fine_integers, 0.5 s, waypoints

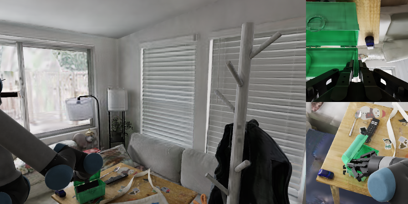R 344 170 120, 9 80 -59, -99 11 1, 9. Camera -35 -736 632, 70 70 -14, 71 -71 1
34438,17036,11992,-15488,17338,7933,934

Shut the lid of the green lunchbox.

34243,15088,10685,-13008,14716,9858,2269
